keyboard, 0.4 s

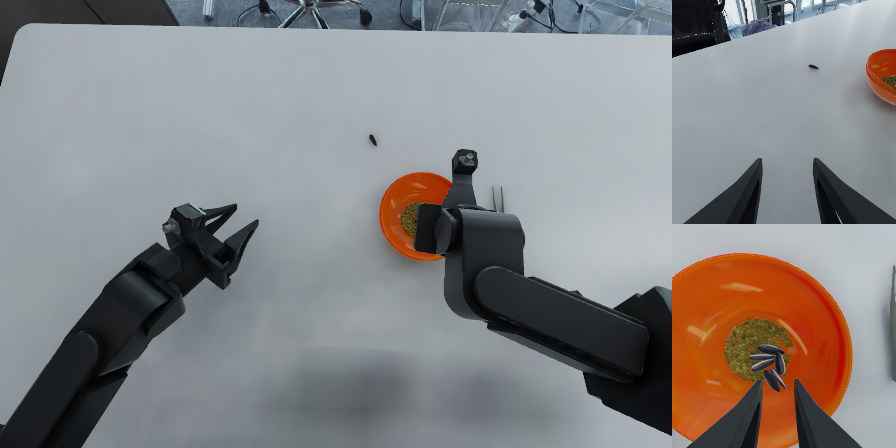R 162 491 101, 5 96 27, 99 -2 -11, 24. L -143 452 105, 52 47 72, 81 0 -59, 39. Camera 552, 0 98 21, 100 0 0

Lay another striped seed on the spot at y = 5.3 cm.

R> d3 f14 w5
